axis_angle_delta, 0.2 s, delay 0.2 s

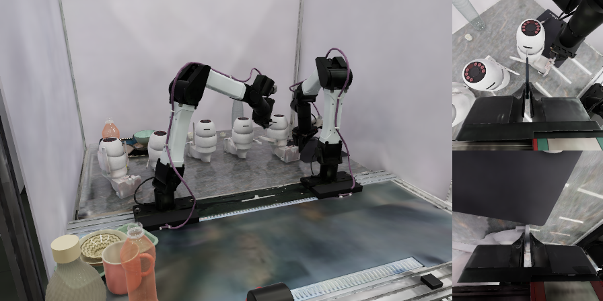R 252 -334 50, 0 -16 -99, -96 -26 4, 10. L 247 -161 181, 62 -59 -52, -69 -72 0, 7. Camera -951 423 584, 88 -30 -37, -32 -95 0

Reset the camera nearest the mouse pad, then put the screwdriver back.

right gripper: 0.0
left position: 0.2 -0.3 0.2; rotation: 0.57 -0.06 -0.82 0.1; gripper: 0.0
